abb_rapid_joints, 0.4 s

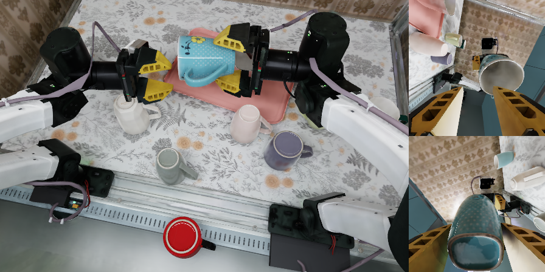R joints 24 73 42 25 -66 101, 226 -25 288, -4 100 -5, -27 -6 -96, 71. L joints -25 53 21 30 57 -104, 195 75 247, 20 -98 -3, 28 3 96, 46. Camera -119 -67 701, 40 8 -91, 20 -98 0
T_ROB_R: MoveAbsJ [23.5,72.6,42.1,25.0,-66.5,100.7], vmax, fine, tool0;
T_ROB_R: g_MoveTo 70.6;
T_ROB_L: MoveAbsJ [-24.9,53.5,21.1,30.0,56.6,-104.0], vmax, fine, tool0;
T_ROB_L: g_MoveTo 46.1;

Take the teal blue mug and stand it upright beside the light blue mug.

T_ROB_R: MoveAbsJ [23.5,72.6,42.0,25.5,-66.5,100.7], vmax, fine, tool0;
T_ROB_R: g_MoveTo 30.3;
T_ROB_L: MoveAbsJ [-27.7,56.4,23.1,31.4,54.0,-104.1], vmax, fine, tool0;
T_ROB_L: g_MoveTo 46.5;
